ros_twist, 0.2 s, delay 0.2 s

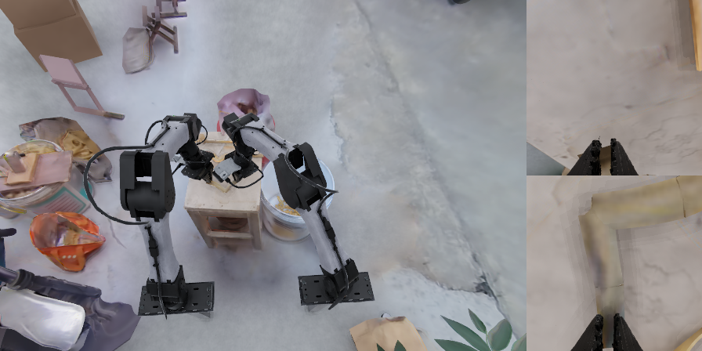R 369 48 34, -14 22 -96, 77 63 3, 9. L 365 148 46, -14 -23 -96, 84 -55 1, 9. Camera -126 -10 874, 51 -3 -86, -6 -100 0

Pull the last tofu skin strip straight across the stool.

right_twist: {linear: {x: 0.000, y: 0.005, z: -0.008}, angular: {x: -0.02, y: 0.04, z: -0.70}}
right_gripper: {position: 0.000}
left_twist: {linear: {x: 0.029, y: 0.018, z: -0.007}, angular: {x: 0.02, y: 0.01, z: 0.29}}
left_gripper: {position: 0.000}
